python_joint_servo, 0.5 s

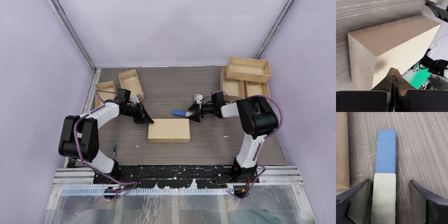R joints 11 112 47 18 -59 -43, 350 -93 19, 17 92 -36, 98 -18 1, 59. L joints -10 93 52 -27 43 -34, 270 124 83, 14 -72 -68, 20 -65 73, 0. Camera -113 16 856, 49 2 -87, 0 -100 -3
right.servo_j([0.200, 1.951, 0.827, 0.321, -1.035, -0.746])
right.gripper.move(0.059)
left.servo_j([-0.174, 1.615, 0.899, -0.478, 0.752, -0.586])
left.gripper.move(0.000)

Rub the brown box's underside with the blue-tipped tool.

right.servo_j([0.199, 1.964, 0.803, 0.323, -1.017, -0.751])
right.gripper.move(0.050)
left.servo_j([-0.174, 1.616, 0.886, -0.447, 0.753, -0.586])
